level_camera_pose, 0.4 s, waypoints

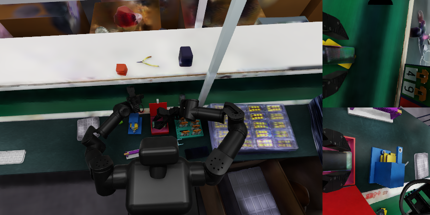R -63 1223 509, -63 78 -5, -8 0 100, 49. L -225 1217 736, -18 75 64, 96 0 27, 75. Camera 1274, -1 89 46, 100 2 0
R484806377437578495492500600049 L444804434482575564596500527075

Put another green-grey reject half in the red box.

R484808377438578496492500600030 L444804434482575564596500527076
